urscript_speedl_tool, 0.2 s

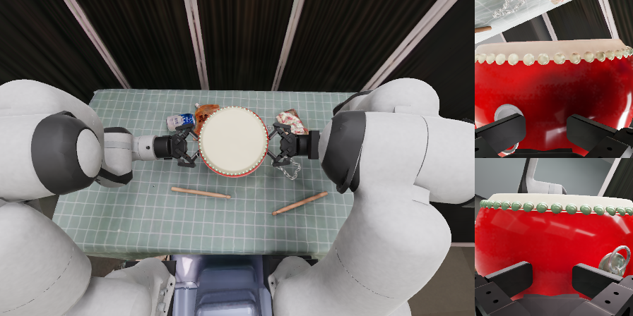R 102 672 312, -100 -4 -1, 0 -41 91, 42. L -117 677 312, 100 -5 4, -6 -40 92, 43. Camera 847, 1 93 37, 100 -1 0

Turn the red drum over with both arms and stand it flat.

speedl(in_tool([-0.001, 0.001, -0.006, 0.03, -0.01, 1.01]), a=5) # right
rq_move(127) # right
speedl(in_tool([0.004, 0.000, 0.000, 0.01, -0.01, -1.00]), a=5) # left
rq_move(126) # left
